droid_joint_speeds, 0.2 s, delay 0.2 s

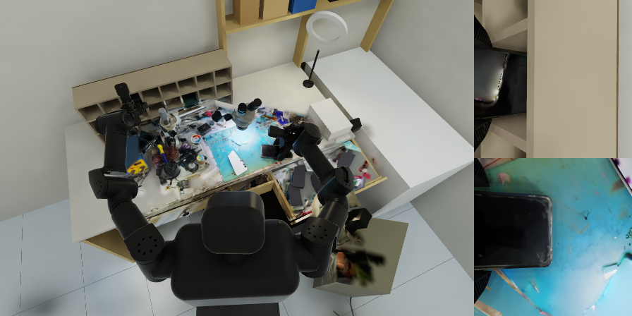R joints -61 -35 58 -63 3 23 78, 579 -229 -3, 4 37 -93, 99 -10 0, 86. L joints -77 39 -40 -51 73 54 32, 744 472 208, 74 26 -62, 34 -94 0, 75. Camera -126 -7 1145, 51 -1 -86, -4 -100 -1

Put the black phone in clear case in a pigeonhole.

[-0.01, -0.03, 0.00, -0.07, 0.00, 0.08, 0.01, 0.32, 0.00, 0.00, 0.00, 0.00, 0.00, 0.00, 0.00, 0.36]
